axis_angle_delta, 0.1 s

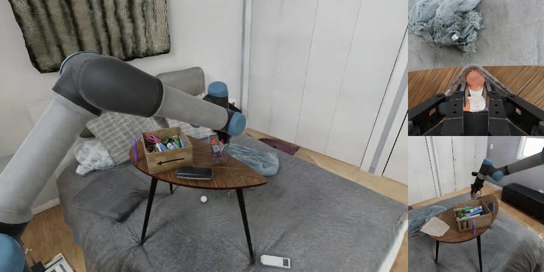R 837 -144 104, 39 5 -92, -45 -86 -24, 24. Camera -75 -454 586, 82 37 -44, 40 -92 -1

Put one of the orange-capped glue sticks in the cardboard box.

position: -0.2 0.2 0.7; rotation: -0.98 -0.20 0.00 7.8; gripper: 0.0
